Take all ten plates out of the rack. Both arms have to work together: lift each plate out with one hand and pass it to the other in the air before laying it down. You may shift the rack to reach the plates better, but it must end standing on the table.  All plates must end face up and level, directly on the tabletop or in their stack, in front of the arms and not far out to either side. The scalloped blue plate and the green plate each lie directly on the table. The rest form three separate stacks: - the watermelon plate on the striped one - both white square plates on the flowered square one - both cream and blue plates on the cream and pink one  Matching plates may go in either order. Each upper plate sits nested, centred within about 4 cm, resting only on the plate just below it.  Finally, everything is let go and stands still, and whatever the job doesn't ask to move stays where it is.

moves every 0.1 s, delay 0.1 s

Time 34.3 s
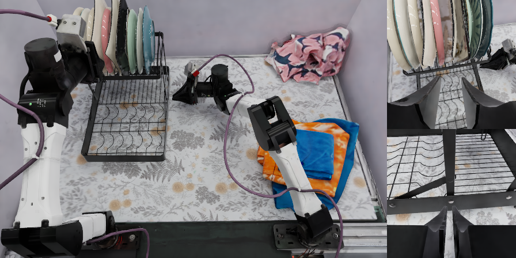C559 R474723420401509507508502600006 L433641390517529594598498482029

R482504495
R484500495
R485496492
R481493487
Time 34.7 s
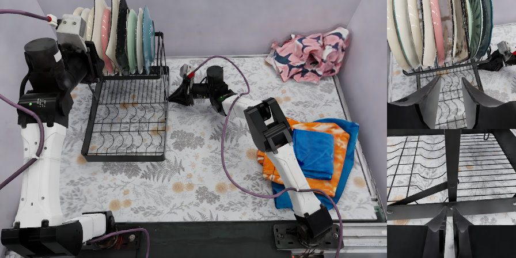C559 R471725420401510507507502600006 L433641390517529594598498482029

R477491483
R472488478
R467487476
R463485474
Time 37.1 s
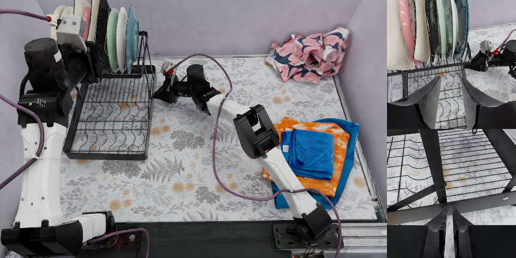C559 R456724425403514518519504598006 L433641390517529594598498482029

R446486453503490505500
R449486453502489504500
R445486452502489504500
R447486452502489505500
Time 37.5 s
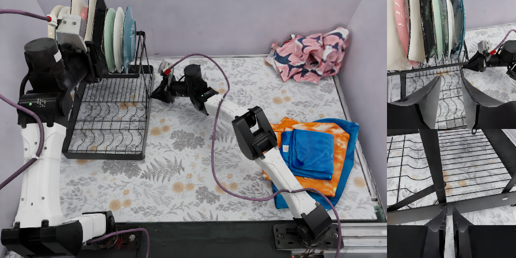C559 R454724425403515519519504598006 L433641390517529594598498482029

R448486452503489505500
R448487451503489505500 L500500501
R449487451502489505500
R447487451502488505500 L500500501
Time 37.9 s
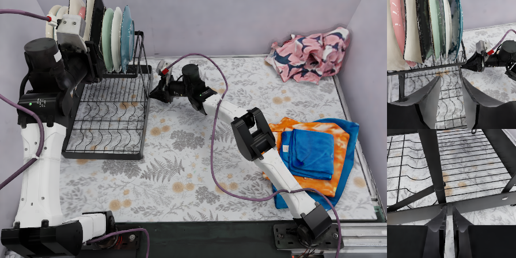C559 R452724425403515519520503598006 L433641390517529594598498482029

R448487451502488505500
R450487451502488505500
R452487450502489505500 L501502506
R453488451502489505500 L502503510
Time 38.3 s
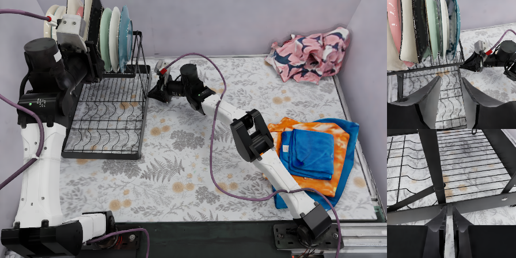C559 R451724425403514519519503598006 L433641390517529594598498482029

R462488455502488505500 L502504515
R471488459502488505500 L502503517
R479489462502488505500 L503499516
R485489465502488504500 L503496513504499500500
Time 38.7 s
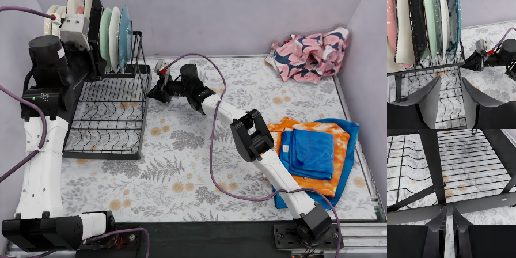C559 R451724425403514519519503598006 L434644393518532593598497482029

R500500500500500500500 L500500500500500500500
R500500500500500500500 L500500500
R500493504
R499493502
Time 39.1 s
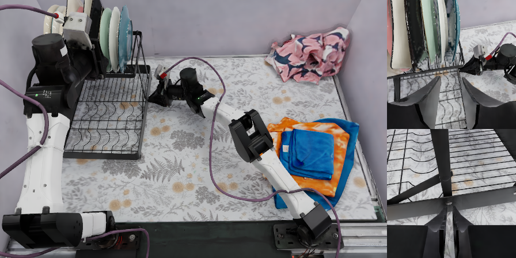C559 R451728423403516517518505598006 L434645395519532593598497481029

R499493502
R499493502
R501491500 L503502507
R503489499 L506502514501498500500
R504488497 L510504525
R505486496 L513504532502496499500
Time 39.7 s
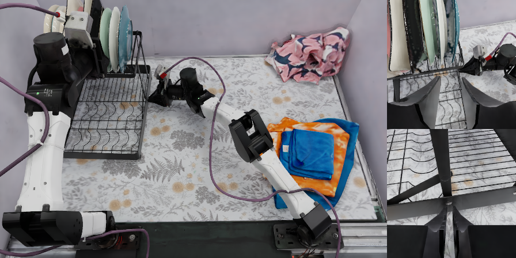C559 R451729423403516517518505598006 L435645396519533593598498481029

R506479495 L512500536504495499500
R506468497504500503500 L510497536505495499500
R507456496505500504505 L506494532506495499500
R509450495506500505505 L502493529506496499500
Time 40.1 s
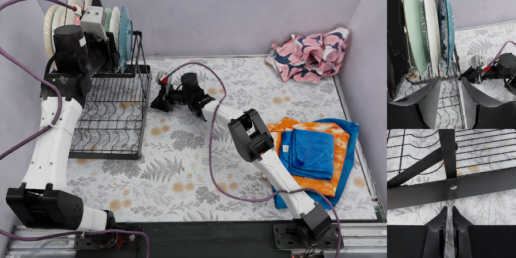C559 R452734421403519516518508598006 L440650406518534592598498482029

R510452494506500504506 L501494525506497499500
R510455494505500504500 L501494523505497499500
R509459494505500504500 L502495521505498499500
R510464493504500503500 L503495520504498499500
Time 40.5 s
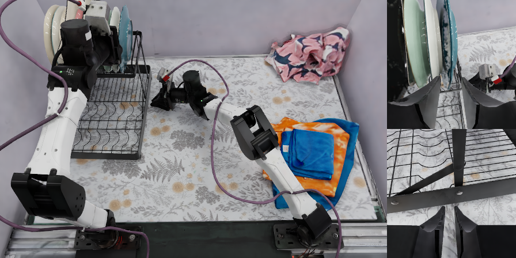C559 R454728418403518516518506598012 L440651412516533593599498484029

R511465492504500503500 L505496519504499499500
R512465493504500503500 L506496519504499499500
R513462493504500503505 L507496518504499499500
R513461494504500503505 L506497518504498499500
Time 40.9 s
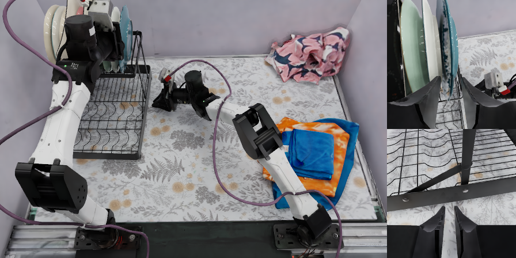C559 R456725416403518516518507598012 L441652417516533593599498483029

R514462494504500503505 L506496518504498499500
R515463494504500503500 L506496517504498499500
R517463493504500503500 L505495515504498499500
R519463491504500503500 L504495511504498499500
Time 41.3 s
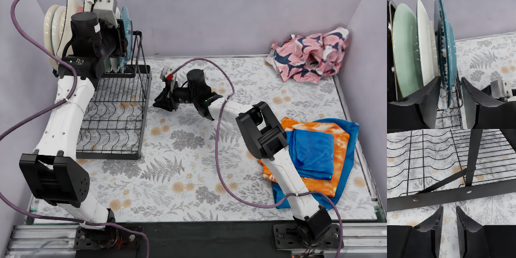C559 R458721413403518516518507598017 L443653421516533593599498484029

R518463491504500503505 L501494508504498499491
R517463491504499503505 L500493506504499499491
R515464492505499503506 L498493505503499499481
R515467491504499503500 L497493504503499499487
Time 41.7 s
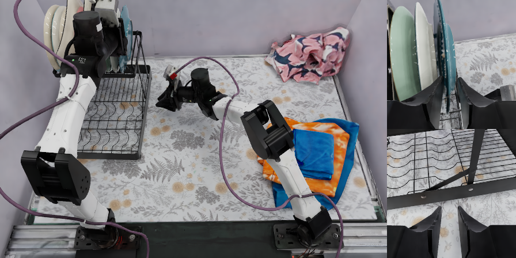C559 R461716411403518517519506598021 L443653423516532593599498484018

R516469490503499503500 L497493503503499499490
R516469490503499503500 L499494502
R515469491503499503500 L498491501502500498494
R515469491503499503500 L497488501502500497495
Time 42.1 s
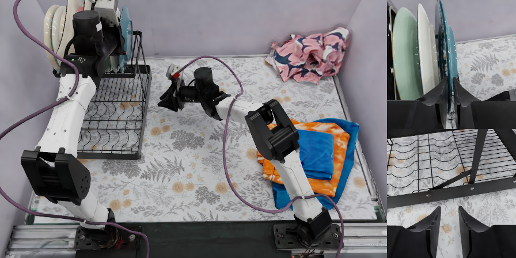C559 R464713409403517518519506598023 L443653423515532594599499485006

R514470491503498503505 L497480501503500495495
R514472490503498503505 L496472500503499494495
R514473490503498502505 L497460499504499494495
R515474489502498502500 L500449498506500495495
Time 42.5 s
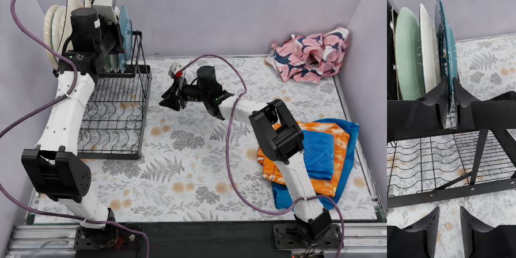C559 R466710408403517518519505598028 L442652423515535593599496485006

R513475490502498502500 L503438497509500496495
R513477491502499502500 L505432497511500496495
R511480493 L505437497513500497495
R511483493 L504441496514500497495
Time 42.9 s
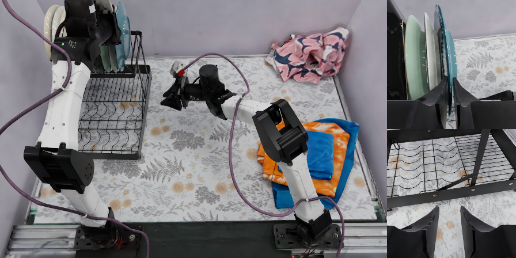C559 R467707406403516518519505598029 L442644423516537591599493486005

R510483494 L504448496514500498495
R510483494 L505450497513500498495
R510482495502499502500 L506450499514500499495
R509482495502499502500 L506451499515500499495
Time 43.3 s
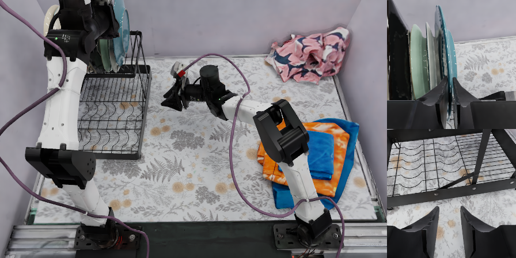C559 R468707406403516518519505598029 L443637421516536592599493485005

R509482495502499502500 L505455499515500499495
R509482495 L503456499515500499495
R508482496502499502500 L502455500515499498495
R505486498502499502500 L503453500516499498495
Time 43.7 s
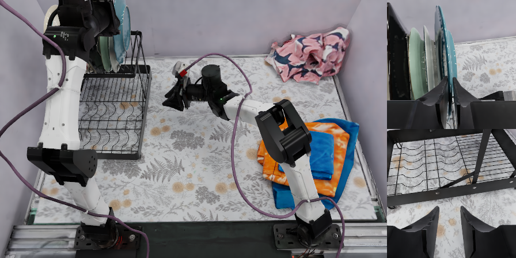C559 R469705405403516518519505598029 L444634420517536592599493484005

R502495498 L503452500516499498495
R500504498 L503455500516500499495
R499508498 L503458501515500498495
R499506499 L502461501515499498495
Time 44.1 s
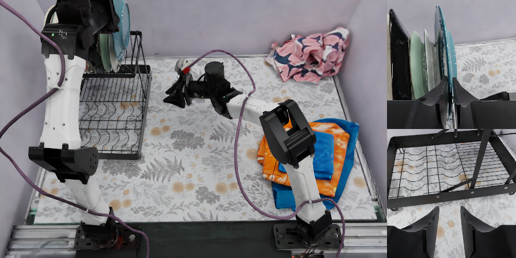C559 R470701405402513517518502598029 L444632420517535592598493484005

R499505500 L502462501514499499495
R499505500 L502461502515499499495
R499505500 L502461502515499498495
R499505500 L502463502515500498495
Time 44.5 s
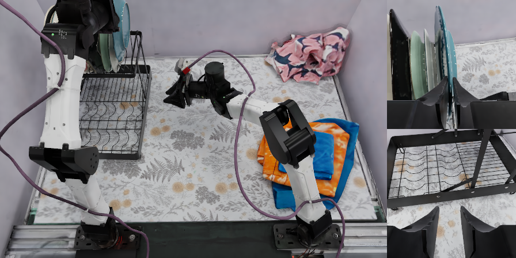C559 R470701405402513517518503598029 L444631420517535592599493484005

R499504500 L501465503514500498495
R499504500 L500466502514499499495
R499504500 L500469501512499499495
R500504501 L499473500510500499495
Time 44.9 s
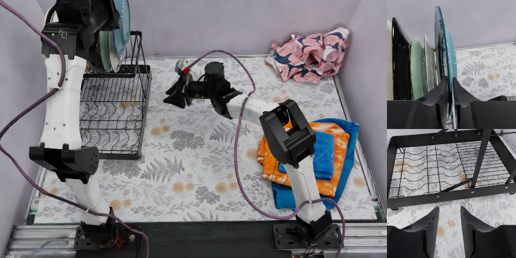C559 R470701405402513517518503598029 L445629421517531594599493484005

R500504501 L499478498508500499495
R500504501 L499483497506500499495
R499504500 L499489497504500499495
R500504501 L499496498
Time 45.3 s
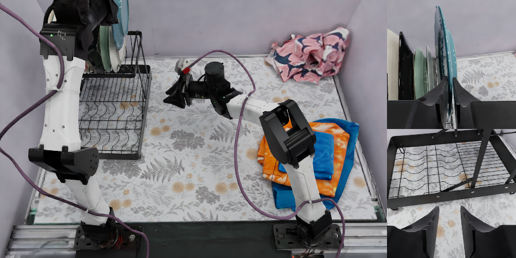C559 R470701405402513517518503598029 L445623421517523596599494484005

R500504501 L500504501
R500504501 L500510503497500501495
R500504501 L500513505496500501495
R500503501 L500514504496500501495
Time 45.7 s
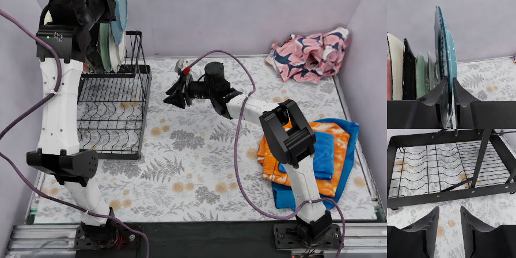C559 R470701405402514517518503598029 L445619420517519597598494484005

L500513504496500501495
L500513504496500501495
L500509503497500501495
L500507503
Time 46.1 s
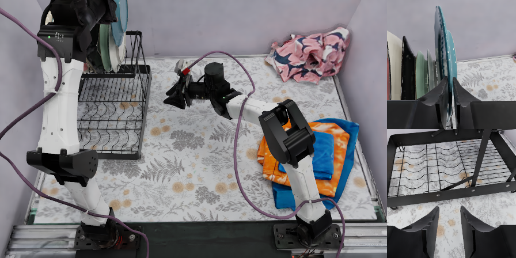C559 R470702405402514517518503598029 L445621420517520596599493484005

L500507503
L500507502
L500506503
L500503502
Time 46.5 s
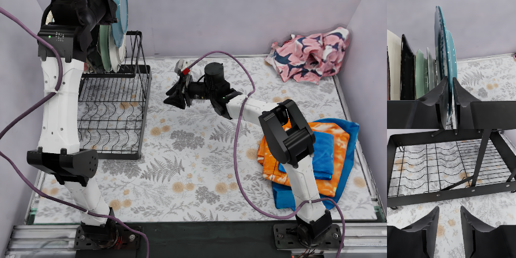C559 R470702405402514517518503598029 L445622420517522596599493484005

hold
hold
L499495498
L499493498
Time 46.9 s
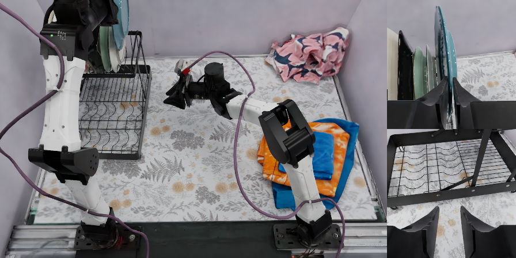C559 R470702405402514517518503598029 L445624421517524595599493484005

L499494498
L500494498
L500495499
L500496499
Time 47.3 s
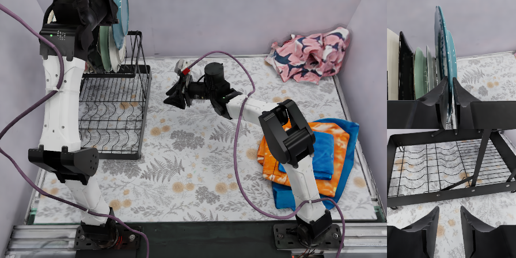C559 R470702405402514517518503598029 L445623421517524596599493484005

L499496499
L500498499
hold
R509493498496502500500 L511500495
R519488495492505500500 L521502492500501501495
